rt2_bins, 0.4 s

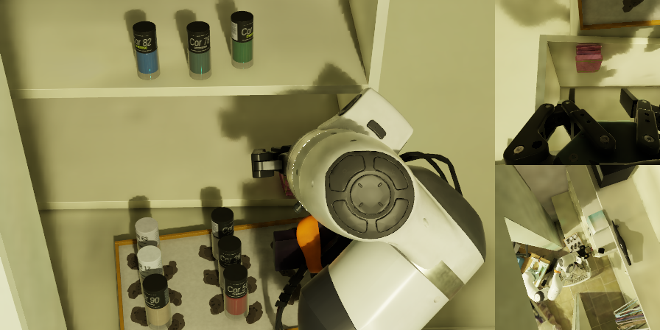R 669 -481 919, 68 -50 -54, 61 79 2, 63. Camera 169 65 1504, 57 -52 -63, -68 -74 -1

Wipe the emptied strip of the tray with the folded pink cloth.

0 129 127 117 128 128 127 67
